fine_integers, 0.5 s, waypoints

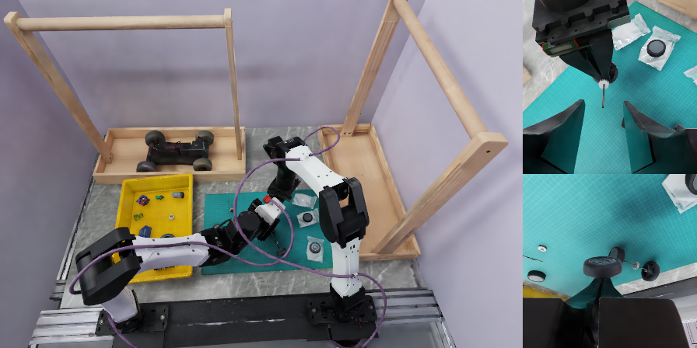R 310 -129 96, -9 5 -100, -57 -82 1, 1. L 261 -96 134, 71 -61 -36, -70 -69 -20, 42. Camera -156 -49 972, 57 -3 -82, -5 -100 1
31010,-12934,9584,-29790,9271,1497,97,26069,-9562,13425,21314,-10628,15821,4201

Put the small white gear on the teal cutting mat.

30984,-12977,9529,-29819,9218,1506,0,27405,-10544,12161,21303,-10664,15754,4178
